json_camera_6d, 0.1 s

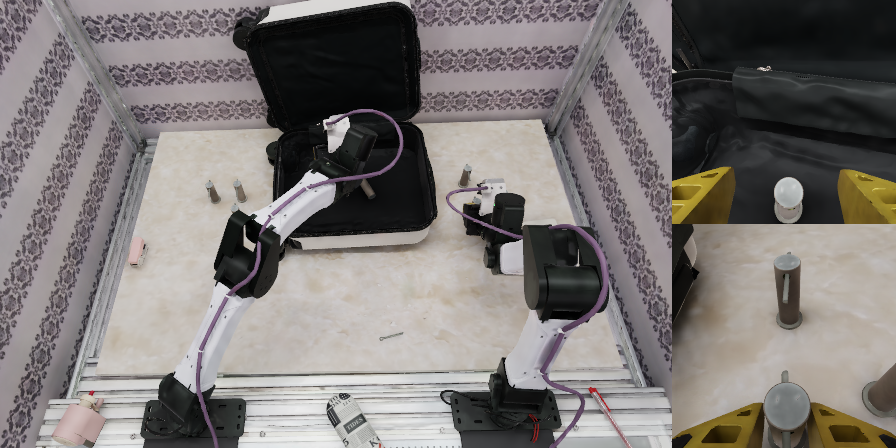R 335 -41 1105, -5 -47 88, 100 -5 3, 20. L -3 -183 1122, -17 -46 87, 98 -19 9, 50. Camera 977, -4 -54 -84
{"right": {"position": [0.335, -0.041, 1.105], "rotation": [-0.033, -0.884, -0.467, 0.998, -0.052, 0.028], "gripper": 0.020}, "left": {"position": [-0.003, -0.183, 1.122], "rotation": [-0.122, -0.870, -0.478, 0.978, -0.187, 0.090], "gripper": 0.050}}

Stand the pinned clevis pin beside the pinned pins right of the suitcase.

{"right": {"position": [0.333, -0.068, 1.104], "rotation": [-0.062, -0.849, -0.524, 0.998, -0.067, -0.008], "gripper": 0.000}, "left": {"position": [-0.003, -0.185, 1.120], "rotation": [-0.122, -0.868, -0.481, 0.978, -0.186, 0.089], "gripper": 0.051}}
